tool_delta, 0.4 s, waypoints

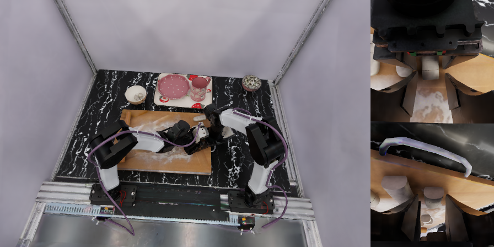R 109 901 415, -13 99 -6, 31 -1 -95, 45. L 84 893 403, 79 57 23, 28 0 -96, 45. Camera 934, 2 86 51, 100 -2 0

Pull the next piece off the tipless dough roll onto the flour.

R500500502500500500501 L497499499502500499499
